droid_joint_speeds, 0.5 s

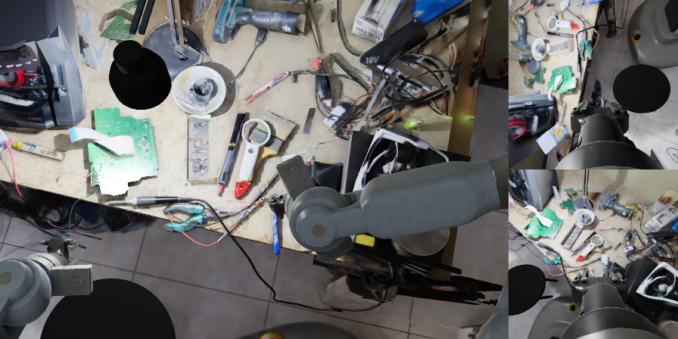R joints 9 47 -76 118 121 -10 69, 401 -106 128, 40 1 -92, 18 -98 7, 48. L joints 45 -16 13 -113 20 20 50, 397 318 111, 33 -9 -94, -91 24 -34, 28. Camera 127 36 1318, 27 -7 -96, -27 -96 0

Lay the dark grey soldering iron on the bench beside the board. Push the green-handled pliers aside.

[-0.09, 0.09, 0.06, -0.10, 0.16, 0.34, 0.36, 0.52, 0.00, 0.00, 0.00, 0.00, 0.00, 0.00, 0.00, 0.72]
